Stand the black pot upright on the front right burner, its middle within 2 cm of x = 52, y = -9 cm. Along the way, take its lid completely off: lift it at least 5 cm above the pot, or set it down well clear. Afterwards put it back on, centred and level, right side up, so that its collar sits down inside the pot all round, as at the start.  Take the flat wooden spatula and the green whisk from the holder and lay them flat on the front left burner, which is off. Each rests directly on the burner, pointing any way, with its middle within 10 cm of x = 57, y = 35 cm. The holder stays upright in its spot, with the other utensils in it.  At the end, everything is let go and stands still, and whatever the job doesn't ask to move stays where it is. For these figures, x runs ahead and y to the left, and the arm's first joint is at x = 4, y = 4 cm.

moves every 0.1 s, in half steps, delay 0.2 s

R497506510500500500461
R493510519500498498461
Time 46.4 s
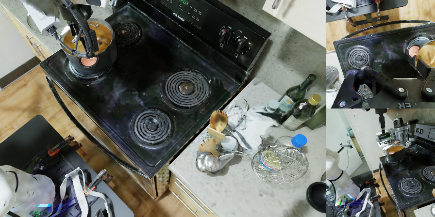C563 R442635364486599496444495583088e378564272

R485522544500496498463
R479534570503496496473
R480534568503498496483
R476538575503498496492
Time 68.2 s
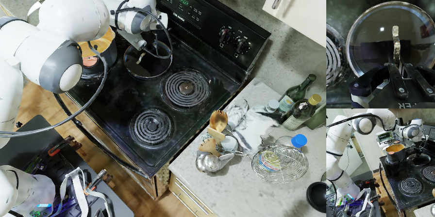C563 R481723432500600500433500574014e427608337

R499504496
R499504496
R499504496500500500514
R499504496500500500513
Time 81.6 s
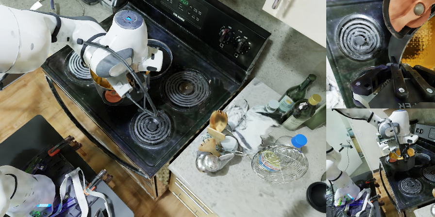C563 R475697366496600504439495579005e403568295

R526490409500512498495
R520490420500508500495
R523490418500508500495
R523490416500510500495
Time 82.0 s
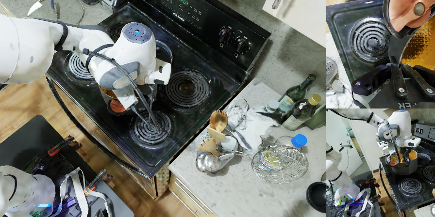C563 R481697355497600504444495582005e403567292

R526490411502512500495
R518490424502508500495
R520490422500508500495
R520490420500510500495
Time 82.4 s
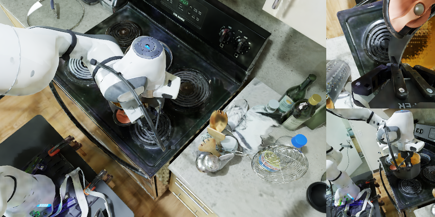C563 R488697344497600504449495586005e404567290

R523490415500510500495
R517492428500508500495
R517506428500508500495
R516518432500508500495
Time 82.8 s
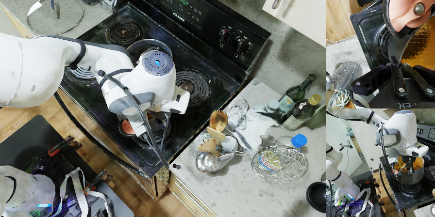C563 R494696333498600504454495588005e405567288

R510520447
R504538462
R495550479
R491554491
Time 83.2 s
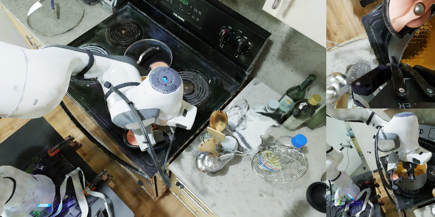C563 R498698324498600505458495591005e406567286

R489548492
R489540494
R489532494
R489524494
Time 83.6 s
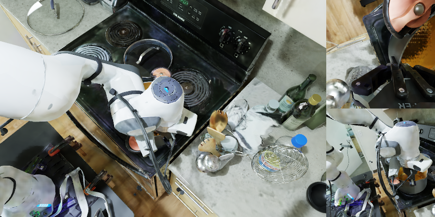C563 R498704323498600505458495591005e410569288

R486522496
R486514496
R486514496
R484516496
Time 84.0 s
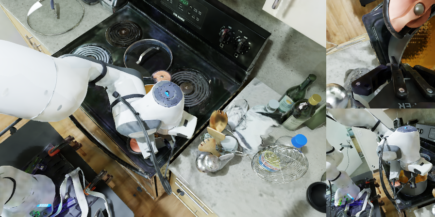C563 R499709323498600505458495591005e413570290

R484518496
R484516496
R483514495
R483512495
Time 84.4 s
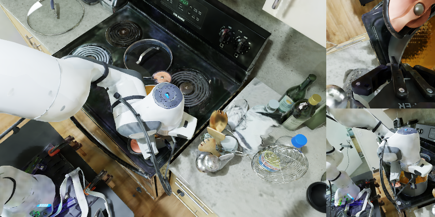C563 R499710323499600505458495591005e414570290

R483512495
R483512495
R483512495
R483512495
R483512495
R483512495500500502522
R483512495500500502522
R483512495498500502521
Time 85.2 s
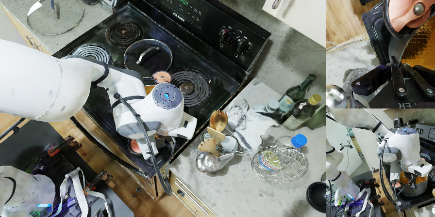C563 R499711323499600505458495591005e414570290

R491506495498500502512
hold
R505496497
R505496497
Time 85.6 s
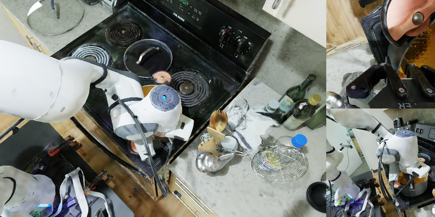C563 R496713323498600505458494591027e414570290

R505496497
R505496497
R505498497
R503498496
hold
R502488498498500500517
R502474500500500500517
R500438502500500500514
R496408501500502502505
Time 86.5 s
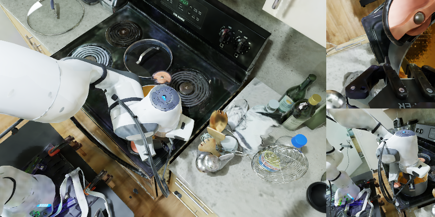C563 R497712322498600505458495590030e414570290

R493374505
R491354509
R486378536500498502505
R481412560498496502505
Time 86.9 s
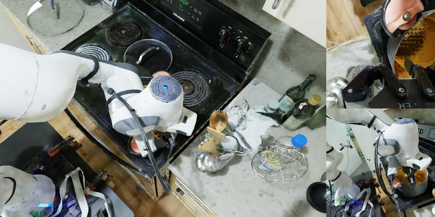C563 R498699323499600505458495591044e407568287

R478448578498494502500
R478482592495494503500
R481500596495492503500
R483508599495492503500
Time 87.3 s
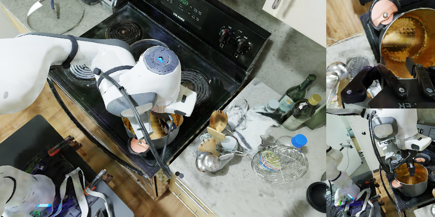C563 R496684331500600506456495590049e399565283

R491514573495494503500
R495516574495496503500
R496516578495496503500
R494514592497494504500
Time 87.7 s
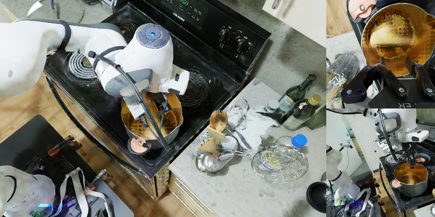C563 R493683344500600505452496588049e400566286

R496514576497496504500
R494516578495494503500
R496516582495494505500
R492516594495494505500
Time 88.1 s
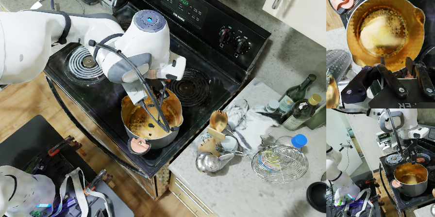C563 R491684355501600505450496587049e402567290

R494514578495496503500
R494516580495496503500
R493516584495494503500
R491516596495494503500
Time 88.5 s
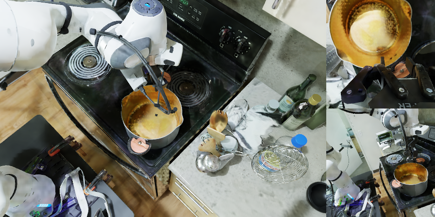C563 R490684366501600504447497585049e405568295

R494516578497496504500
R494516582495496505500
R493518584495494505500
R491516596495494503500
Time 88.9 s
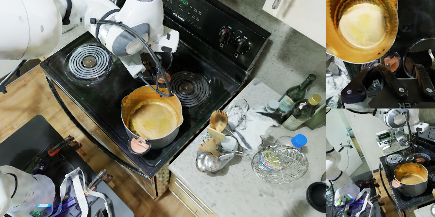C563 R488685376501600504445497584049e408570299

R494516580495494503500
R491518584495494503500
R493518586495494503500
R491518598495494503500
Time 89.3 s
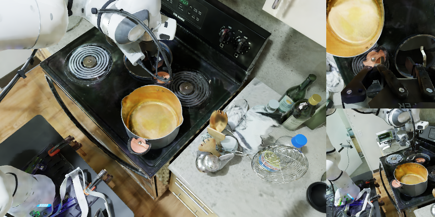C563 R486685389501600503442498582049e411573305

R494518580497496504500
R493518584497496506500
R493518588495496505500
R491518598495494503500
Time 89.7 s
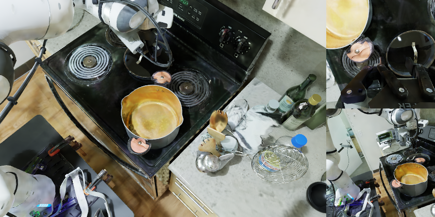C563 R485686400502600503440499580049e414577311

R492518582495496503500
R491520586495496503500
R494520582495496503500
R494518582497494504500
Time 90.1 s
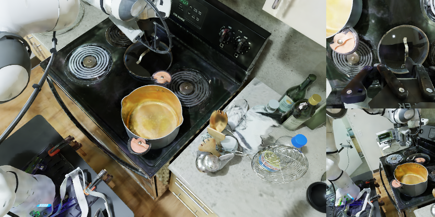C563 R483686411502600502438499578049e416581317

R492518578497496504500
R495518562497496504500
R496516552
R497516544
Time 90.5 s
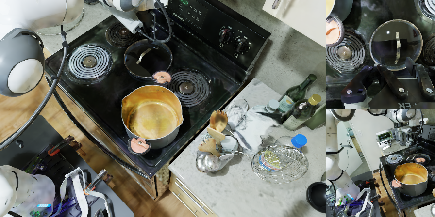C563 R482687421502600502436500577049e418586323

R496514540
R494514538
R495514534497498504500
R493516533
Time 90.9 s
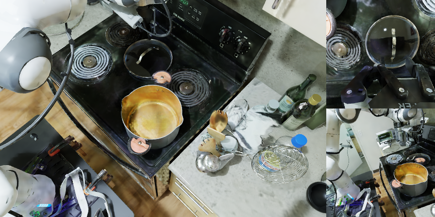C563 R482687426502600501435500576049e419590326

R493516531
R494516527
R495514521
R496514516
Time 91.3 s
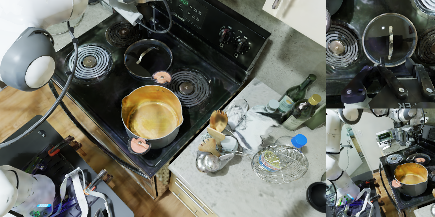C563 R481687429502600501434500575049e420592328

R496514512
R494514511
R495512509
R495512509
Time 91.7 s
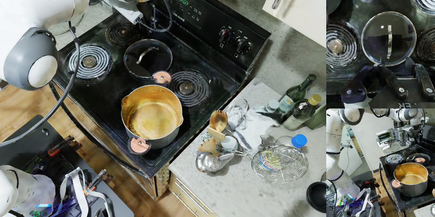C563 R482688430502600501434500575049e420593329

R497508506
R499504504
hold
hold
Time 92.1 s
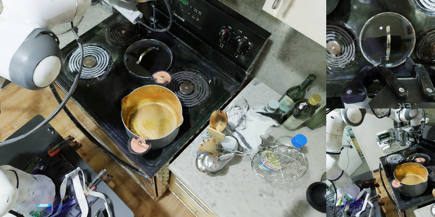C563 R481689432501600500434500575049e421595330

hold
hold
hold
hold
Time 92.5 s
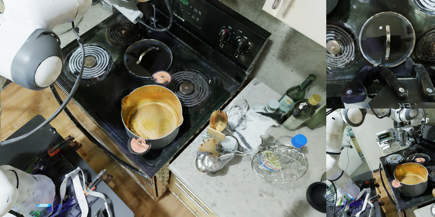C563 R481689432500600500434500575049e421595331

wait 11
R499512496
R501526496
R502554498498498500500
R506578503
R509582509
R510594512
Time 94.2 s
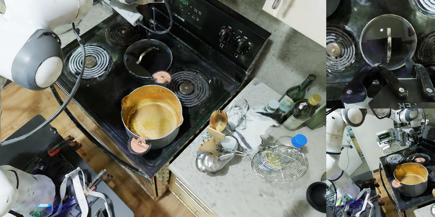C563 R480693430499600498434501575049e422596331

R512598512
R514584512
R514582512
R514580512503500496500
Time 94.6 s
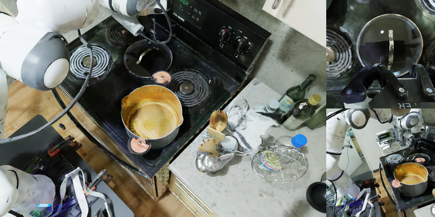C563 R480705430499600497434501575049e423600333

R514578512
R514576512
R516562513
R516546515
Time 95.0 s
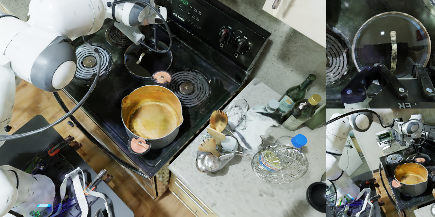C563 R480716430498600497433501575049e425604335

R516528515
R516514517
R516508517505500495460
R516506517503500494460
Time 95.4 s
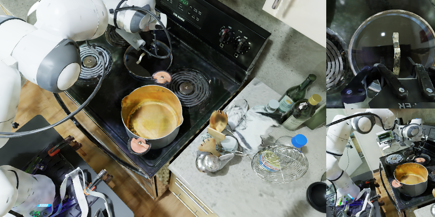C563 R480722429498600497433501574049e426607337

R516508515503500496460
R514508514503500496464
R514508514503500496473
R510508514503500496482
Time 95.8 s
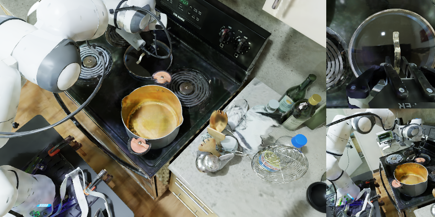C563 R480722430499600497433501574023e426607337

R507508509502500498487
R505508507502500498487
R501508504500500500487
R500508502
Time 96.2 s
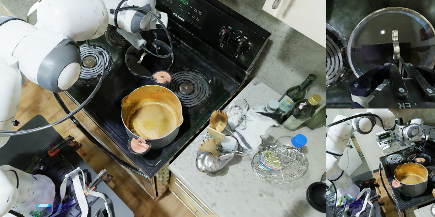C563 R481722431500600498433501574013e426608337

R498508500
R496508497
R496508497
R496494497
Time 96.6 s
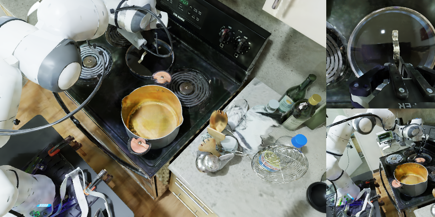C563 R482722432501600499433502574013e426608338

R496482497
R496446497
R496408497
R497364495
R493324493
R488348488
R484340485
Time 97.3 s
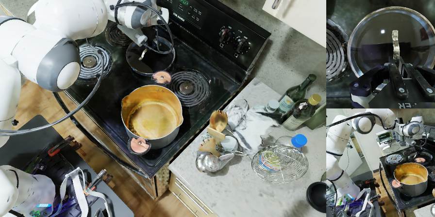C563 R483716433502600499433502575013e425607337

R480340485
R479328481499498506490
R478360483501498506490
R477354480501498506490
